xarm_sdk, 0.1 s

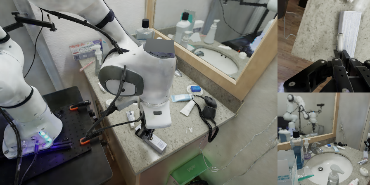R 353 -285 74, 0 -1 -100, 93 35 0, 11. Camera 164 -511 570, 38 61 -69, 87 -50 3
arm.set_servo_cartesian([352.7, -284.9, 74.4, -179.8, 0.4, 110.8])
arm.set_gripper_position(103)

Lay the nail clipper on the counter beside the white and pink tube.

arm.set_servo_cartesian([339.7, -190.0, 79.7, -180.1, 0.1, 124.3])
arm.set_gripper_position(1)
